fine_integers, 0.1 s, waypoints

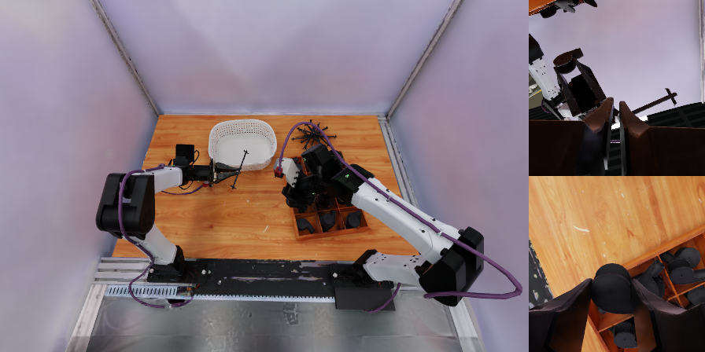R 208 -73 173, 18 62 -76, 95 -30 -2, 40. L 316 120 159, 17 -94 -28, 94 7 32, 3. Camera -110 -2 853, 51 3 -86, 2 -100 -2
20826,-7265,17348,-21124,-15339,-7585,4004,31583,12028,15937,14701,12413,-7212,338

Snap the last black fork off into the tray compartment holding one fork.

17614,-10746,12042,-21976,-15673,-6300,0,31576,11999,15929,14612,12341,-7273,0
